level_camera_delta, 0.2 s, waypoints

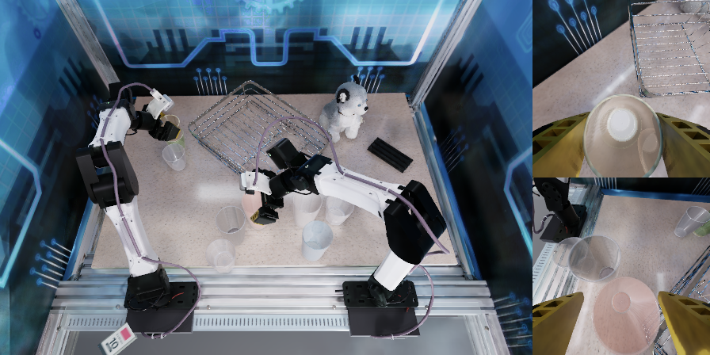R -46 810 398, -71 70 -7, -12 -1 99, 92. L -329 835 700, 52 71 48, 69 -2 -72, 71. Camera 961, -1 86 51, 100 1 0

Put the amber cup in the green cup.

R502523503499502498501 L498523500502500501489
